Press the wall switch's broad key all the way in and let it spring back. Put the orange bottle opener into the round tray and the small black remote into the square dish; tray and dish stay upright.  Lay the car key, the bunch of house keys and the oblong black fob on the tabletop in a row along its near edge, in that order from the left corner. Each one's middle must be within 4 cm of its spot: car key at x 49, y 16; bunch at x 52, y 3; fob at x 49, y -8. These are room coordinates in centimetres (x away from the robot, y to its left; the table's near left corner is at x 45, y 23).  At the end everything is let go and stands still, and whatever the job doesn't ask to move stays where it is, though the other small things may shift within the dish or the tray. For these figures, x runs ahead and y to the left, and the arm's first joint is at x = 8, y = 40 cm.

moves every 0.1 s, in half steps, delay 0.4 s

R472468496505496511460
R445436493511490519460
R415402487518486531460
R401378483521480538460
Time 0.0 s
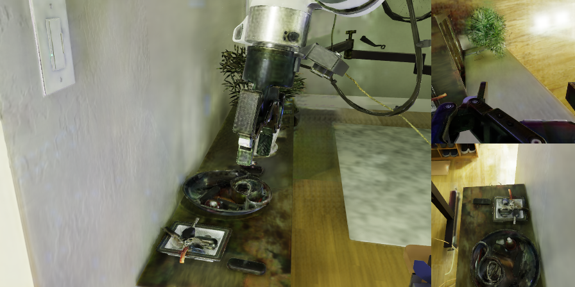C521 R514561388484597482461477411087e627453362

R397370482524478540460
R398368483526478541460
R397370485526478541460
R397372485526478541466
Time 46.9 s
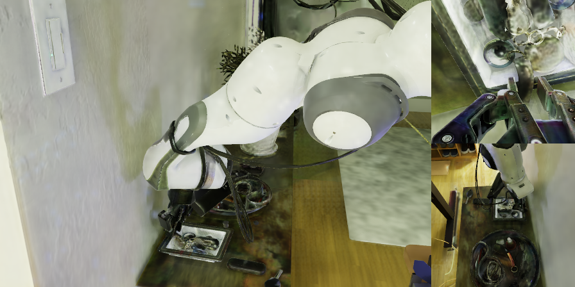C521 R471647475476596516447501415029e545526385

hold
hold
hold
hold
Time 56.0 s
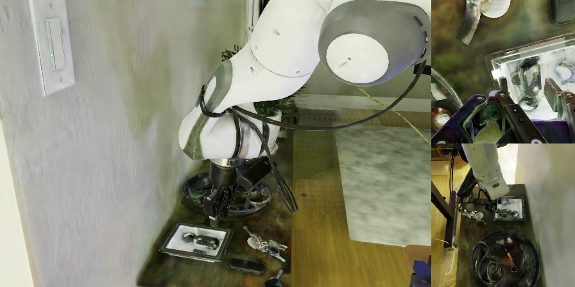C521 R500637472490599505451500413044e550505383

R482510512499482490500
R483510511499484490500
R483508511499484490500
R485508512499486490500
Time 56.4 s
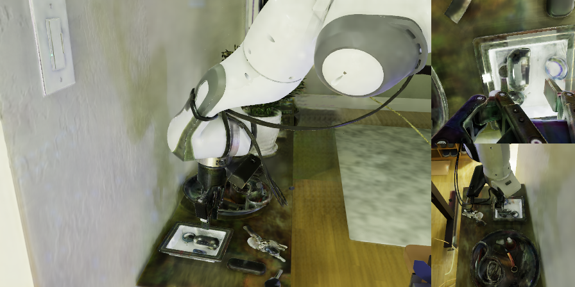C521 R494637470493600502463499407044e549508383

R486508515499486490500
R486508515499486490500
R492510516499490490500
R496510517501494491500
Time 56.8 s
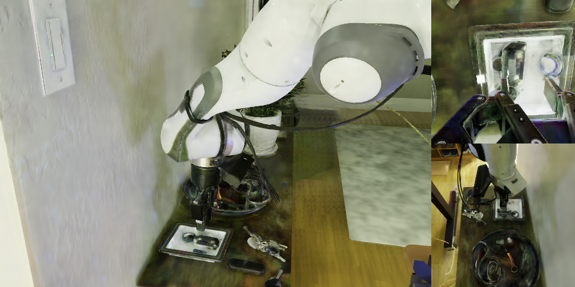C521 R491638469495600501470499405044e548510383

R502510518500496493500
R505508518500498493500
R508508517502498494500
R506506516502498494500
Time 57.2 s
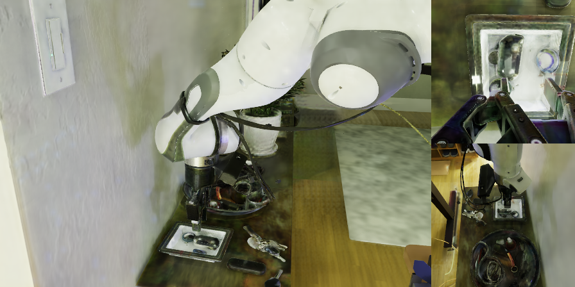C521 R488638468497600499475499403044e548512384

R505506515
R502506508
R499504504
hold
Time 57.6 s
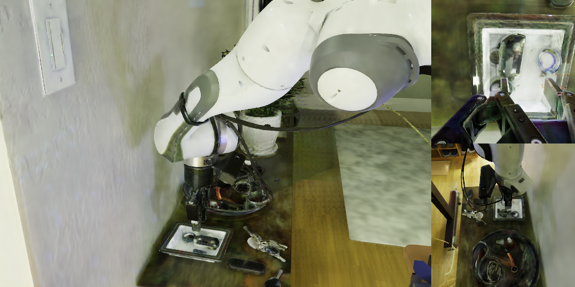C521 R489638469498600499477499403044e548513385

R497500498
R498498496
R498498496
R501498496
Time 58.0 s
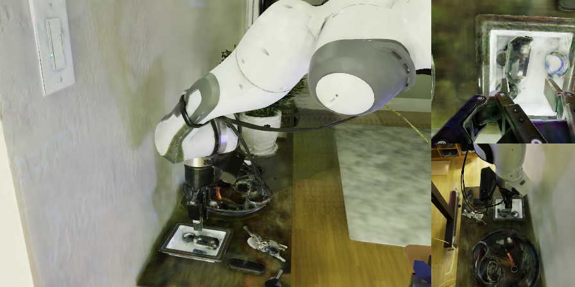C521 R489639471500600500478500402044e548515386

R501498496
R501498496
R501498496
R501498496
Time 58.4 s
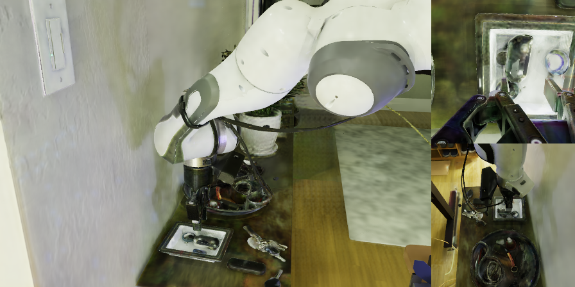C521 R489639471500600500477500403044e548515386

R497518501500506500500
R492536504500510500500
R492538504500508500500
R491546511500508500500
R488546514501508503500
R487542516501508503500
R487538516501508503500
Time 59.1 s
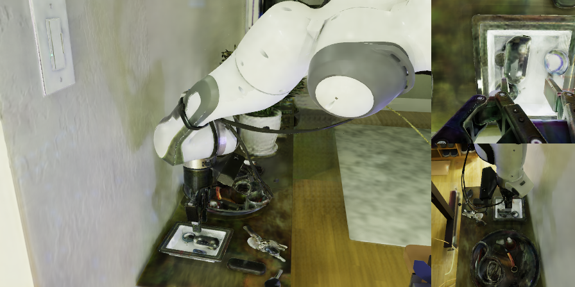C521 R489640470501600500474500403044e548516386

R486534515499506504500
R487530513499504504500
R488528511499504504500
R489526509
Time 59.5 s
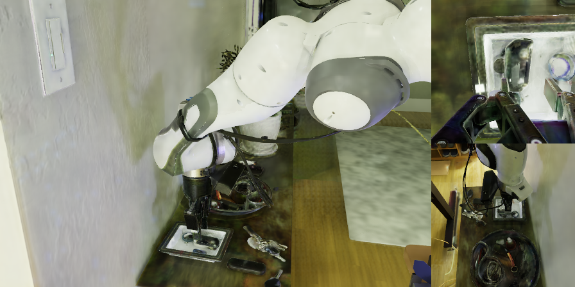C521 R489646470502600500471500404044e547520387

R488526507
R488526507
R488520507501502506500
R487516508501502506500
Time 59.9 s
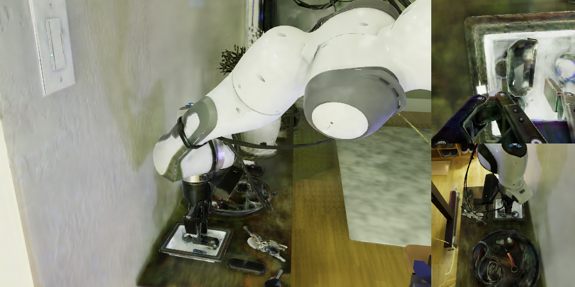C521 R489649471502600500469500405044e547524388

R487512508500502507500
R487508508500500507500
R489508509500502507500
R489508509500500507500
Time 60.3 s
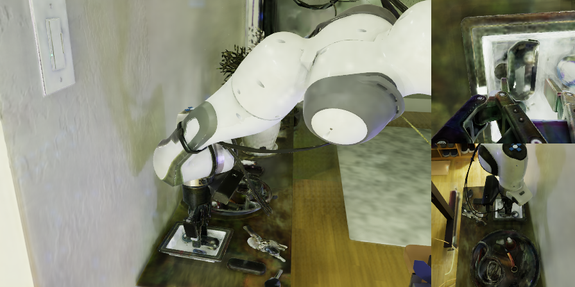C521 R489652471503600499469500405044e547525389

R490508508
R493508507
R495506504
hold
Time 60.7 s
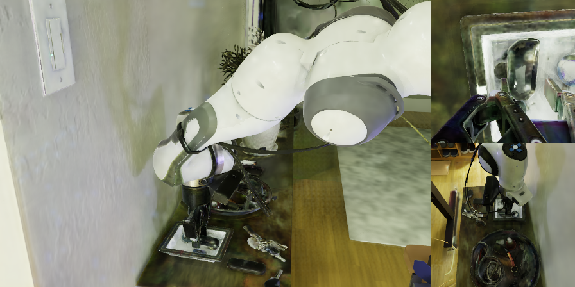C521 R488652471502600499468500405044e547526389

hold
hold
hold
hold
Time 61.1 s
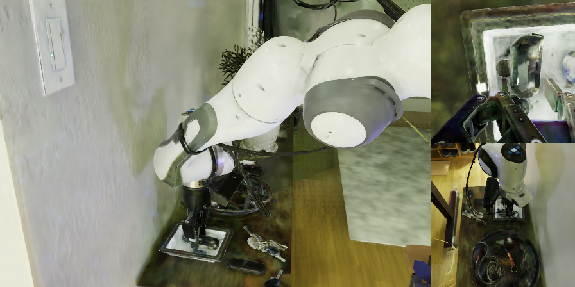C521 R487653472500600499468499405044e547527390

hold
hold
hold
hold
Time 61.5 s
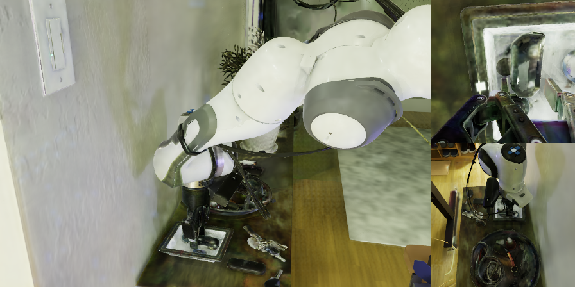C521 R487653472500600500469499405044e547527390

hold
R503498499500502500460
R503498499500502500460
R503498499500502500460
R503498499501502498466
R503498499501502498466
R503498499501500498466
hold
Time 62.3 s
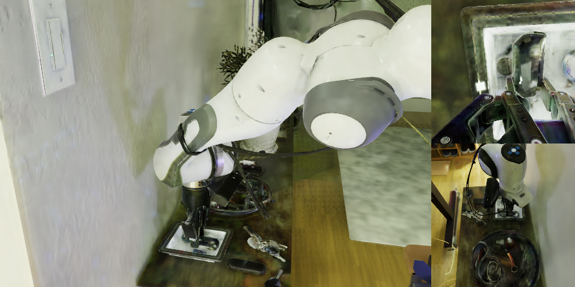C521 R487653472500600500469499405033e547527390

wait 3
R506482494
R510468492
R512440493501502498490
R512418493
R533418508498506499490
R558428517497510498490
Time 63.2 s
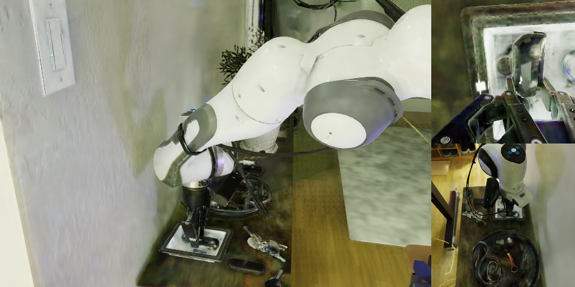C521 R487653472500600500468500405033e547526390

R569448519495510497490
R581468522495510497490
R584482524494508498490
R587490528496508499490
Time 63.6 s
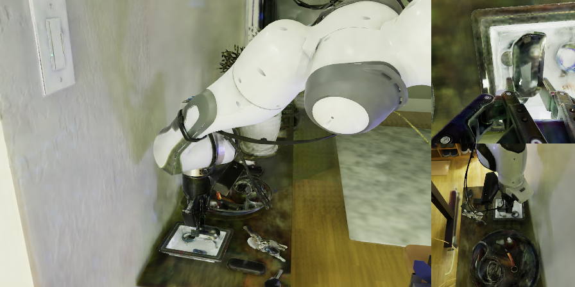C521 R488644474499600502466501406033e547520388

R588492537496508502490
R585492542498510503490
R581490541497510505490
R580488543497510505490
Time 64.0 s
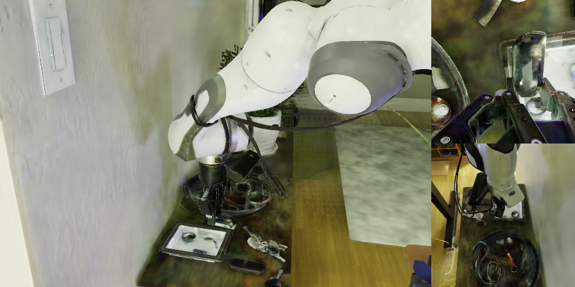C521 R500640479501600501460502408033e549514388

R577488543497510505490
R569488541498508506490
R569490541499508504490
R571492542499508504490
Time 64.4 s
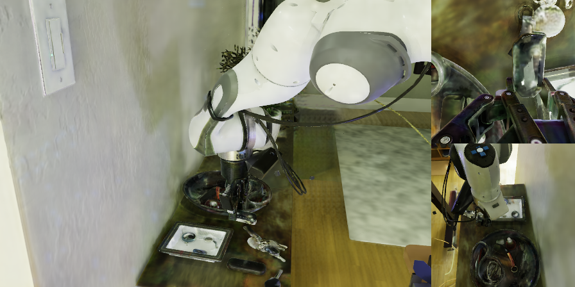C521 R514640485502600501454502411033e551512392

R555492534499506504490
R548510532499506504490
R539522528498506506490
R528524523499504504490
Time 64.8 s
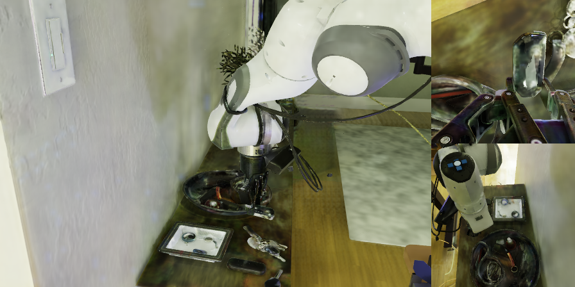C521 R526640491502600500449501414033e554511396

R514538519
R503544514501500506490
R492548512
R490544512
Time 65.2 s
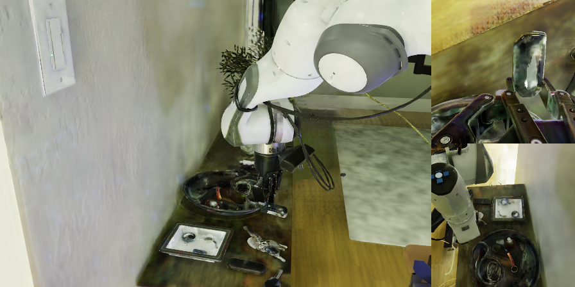C521 R535641495502600499444501417033e556511399

R487538516
R486532517
R485530519
R485528519
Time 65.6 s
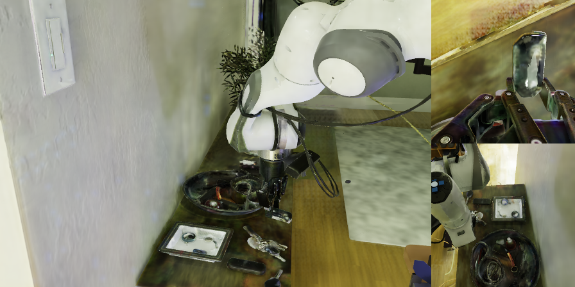C521 R538646496502600499443500418033e556513401

R485528519
R485526519
R486522517
R486516517
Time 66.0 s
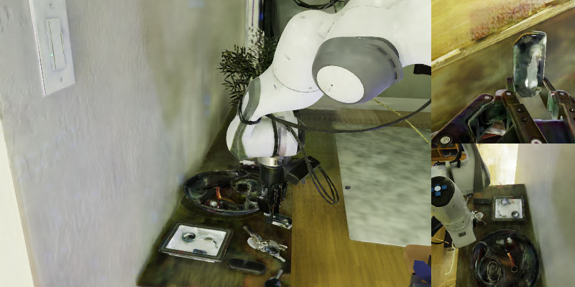C521 R538650495502600499442501418033e556516402

R486512517
R485510516
R485510516
R488510514
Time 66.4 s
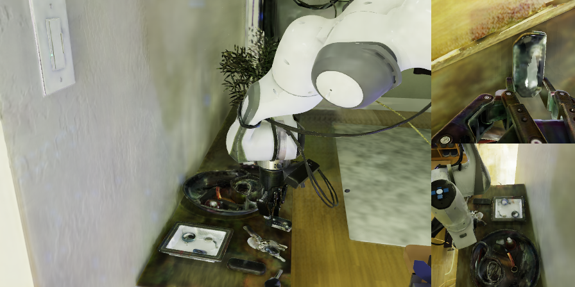C521 R538652496502600499442501418033e556517403

R493508510
R497506505
hold
hold
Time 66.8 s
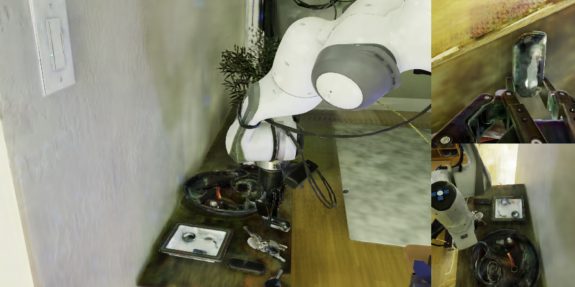C521 R537653497500600500443500418033e556518403

hold
R501496498
R501496498
R502496497
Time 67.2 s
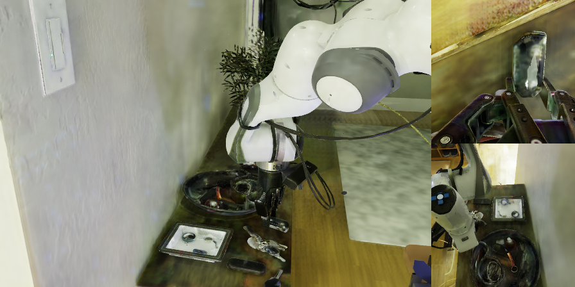C521 R536654498499600500444499417033e556520405

R502498497
R502496497
R502496497
R502498497
R502498497499502497514
R502498497501502498512
R502498497499502497512
R502498497499502497507
R504498498
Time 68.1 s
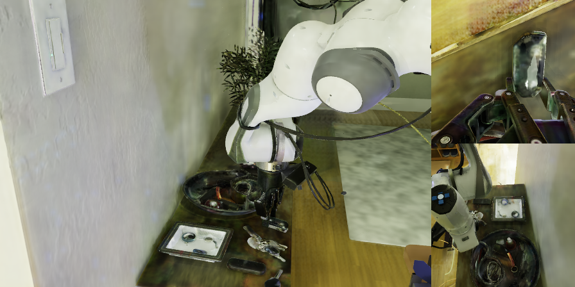C521 R536654498499600500444499417033e556520405

R504498498
R506498499
R504498498
hold
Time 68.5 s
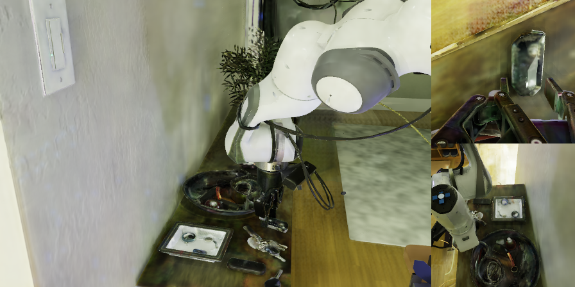C521 R536654498499600500444499417045e556520404

hold
hold
R501474498
R501448498
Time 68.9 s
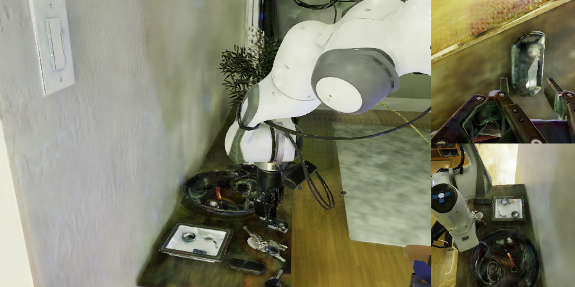C521 R536654498500600500443500418045e556520404

R493422481499494502506
R484404458499490502506
R475422429496486502505
R469448405496484502500
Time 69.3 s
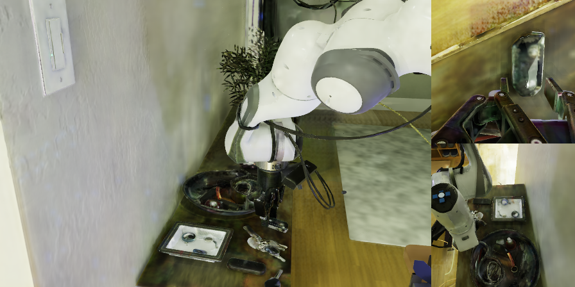C521 R537653498501600500443501418045e556519403

R471472395496482502500
R473488396499482502500
R476494403502480501500
R472494408503482502500
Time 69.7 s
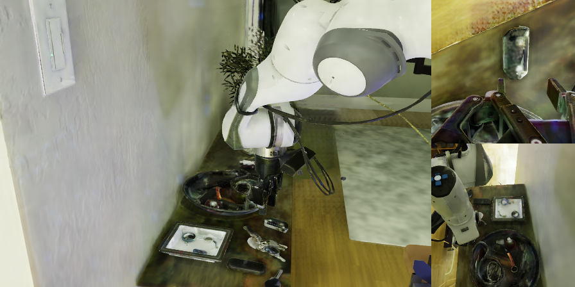C521 R534642494501600501445501416051e555511398

R468494410502482504500
R464492409501482506500
R466490418501482506500
R465490422503484507500
